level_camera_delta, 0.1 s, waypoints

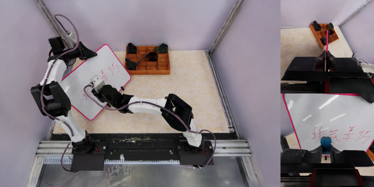R -269 684 394, -77 26 59, 60 -4 80, 26. L -299 604 619, 72 25 64, 63 -61 -48, 6. Camera 860, -3 87 49, 100 3 0

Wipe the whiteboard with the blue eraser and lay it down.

R419519486500498500478 L500500500500500500494
